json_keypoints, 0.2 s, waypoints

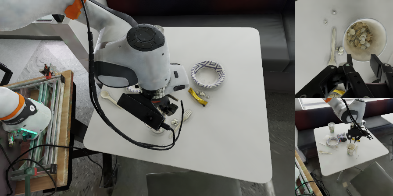R 569 -120 160, -3 -1 -100, -71 71 1, 36. Camera 587 -370 733, -8 47 -88, 97 -14 -17
{"arm": {"points": [572.7, -118.8, 279.5, 588.9, -139.7, 159.2, 549.4, -100.2, 159.9]}}

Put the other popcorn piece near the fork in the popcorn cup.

{"arm": {"points": [625.6, -124.0, 277.0, 613.7, -155.7, 158.4, 595.8, -102.2, 159.3]}}
